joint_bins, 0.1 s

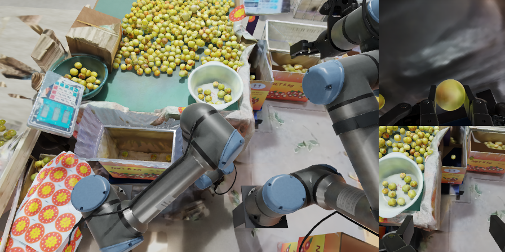R joints -72 -53 -111 -76 81 14, 374 -368 835, 52 1 -86, 0 -100 0, 88. L joints -142 -161 -109 -16 115 62, 250 -47 58, 18 46 -87, -89 46 6, 34. Camera -172 15 1333, 50 -2 -87, 0 -100 2

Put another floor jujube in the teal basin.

128 128 128 128 128 128 255 134 144 124 113 120 141 1
